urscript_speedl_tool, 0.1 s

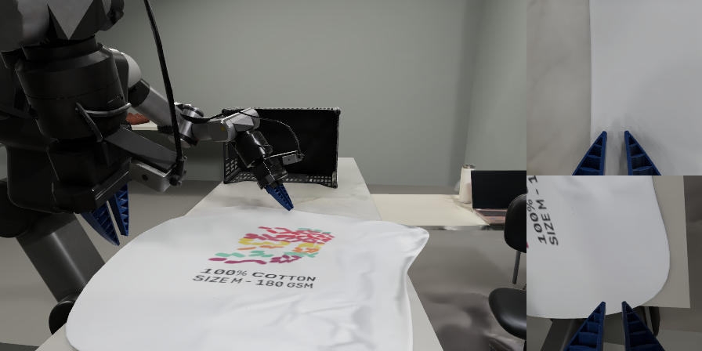R -188 175 468, 5 93 36, -33 35 -88, 14. L 71 315 1050, 56 79 -27, -43 0 -90, 15. Camera 337, 0 21 98, 100 0 0

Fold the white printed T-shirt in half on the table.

speedl(in_tool([-0.022, 0.083, 0.119, -0.42, 0.17, 0.05]), a=5) # right
rq_move(180) # right
speedl(in_tool([0.016, 0.002, -0.023, 0.01, 0.03, -0.08]), a=5) # left
rq_move(180) # left
